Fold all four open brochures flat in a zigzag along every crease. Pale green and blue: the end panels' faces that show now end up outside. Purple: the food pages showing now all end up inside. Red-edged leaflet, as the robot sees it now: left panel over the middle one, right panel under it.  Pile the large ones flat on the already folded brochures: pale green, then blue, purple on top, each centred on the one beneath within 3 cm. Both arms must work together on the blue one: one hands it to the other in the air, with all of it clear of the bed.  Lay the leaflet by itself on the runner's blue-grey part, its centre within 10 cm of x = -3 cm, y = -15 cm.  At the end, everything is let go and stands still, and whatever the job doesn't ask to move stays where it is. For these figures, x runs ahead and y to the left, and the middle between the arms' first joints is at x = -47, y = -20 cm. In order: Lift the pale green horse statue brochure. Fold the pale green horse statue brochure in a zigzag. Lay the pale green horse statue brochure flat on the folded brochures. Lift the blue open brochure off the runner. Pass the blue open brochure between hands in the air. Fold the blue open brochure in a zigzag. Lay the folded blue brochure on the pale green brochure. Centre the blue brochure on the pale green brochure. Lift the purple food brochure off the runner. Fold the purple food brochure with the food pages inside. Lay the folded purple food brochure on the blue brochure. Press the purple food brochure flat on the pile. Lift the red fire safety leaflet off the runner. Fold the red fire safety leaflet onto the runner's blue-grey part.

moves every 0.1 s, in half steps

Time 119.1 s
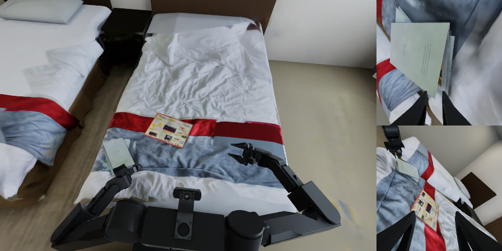C555 R559723371404499529521427565049e641705291 L413773364464571561535571439018e375741278

L510444493515504507500
L510480491506504501500
L507502490
L504502491
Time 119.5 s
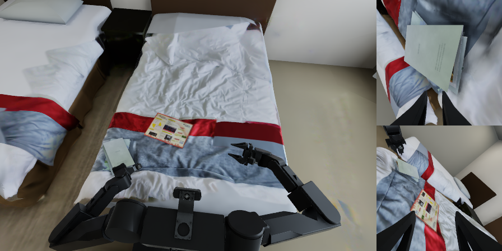C555 R559723371404499529521427565049e641705291 L413768364463567564533574442018e374739278

L504502491
L504500491
L504500495
hold
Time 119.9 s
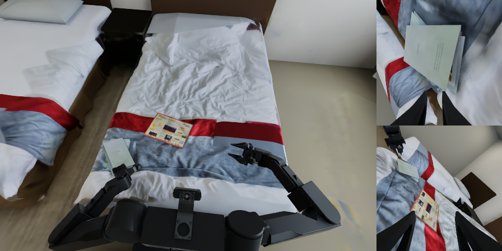C555 R559723371404499529521427565049e641705291 L414768363463567565533574442018e374739278

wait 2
L485506524496500498494
L469512550493500497494
L449514569492496499500
L445514574492496499495
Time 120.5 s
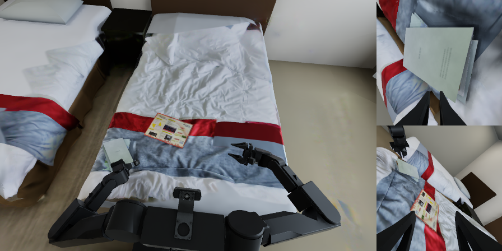C555 R559723371404499529521427565049e641705291 L410770371467571562534571438010e373737282

L449520569488496497495
L447516569490496498500e491476555
L448524567492496499496e495482550
L450538559489496500500
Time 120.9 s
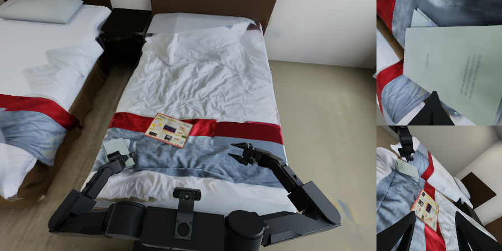C555 R559723371404499529521427565049e641705291 L402774383469575558535566434000e372734291

L462536546493494497500
L475548526496494498500
L492564512
L502562501495498498500
